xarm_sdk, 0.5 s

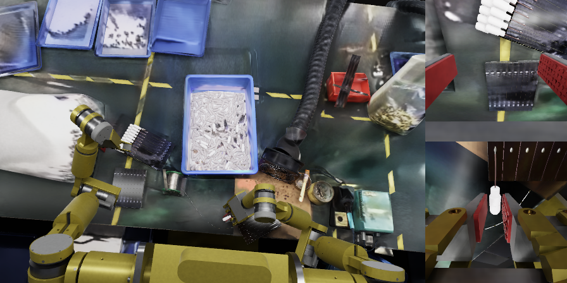R 201 -41 31, -17 26 -95, -85 -53 1, 17. L 413 421 131, 1 0 -100, -2 -100 0, 83. Camera 79 30 1268, 34 1 -94, 8 -100 2
right.set_servo_cartesian([201.3, -41.2, 30.9, 179.7, 18.1, -58.2])
right.set_gripper_position(175)
left.set_servo_cartesian([413.2, 421.0, 131.3, -180.0, -0.3, -1.4])
left.set_gripper_position(850)

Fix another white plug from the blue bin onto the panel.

right.set_servo_cartesian([210.4, -58.3, 52.1, 179.4, 17.9, -58.7])
right.set_gripper_position(36)
left.set_servo_cartesian([413.3, 420.9, 131.3, -180.0, -0.3, -1.4])
